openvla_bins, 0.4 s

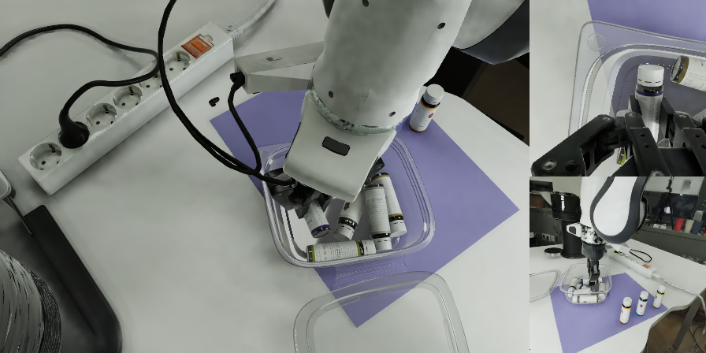R 55 33 582, -12 50 86, 93 -24 28, 22. Camera 555, 0 -46 -89

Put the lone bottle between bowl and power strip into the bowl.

128 128 128 127 128 129 101
